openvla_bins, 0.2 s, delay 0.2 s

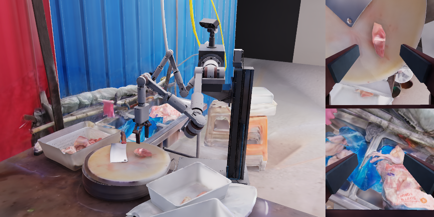R -115 -177 2648, -51 78 36, 15 -33 93, 78. L -106 163 1696, 0 94 34, 50 -30 82, 71. Base. Head 41 34. Camera 929, 0 -94 -34

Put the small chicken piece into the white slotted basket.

128 128 128 128 128 128 255 128 141 133 129 130 128 236 128 128 128 128 128
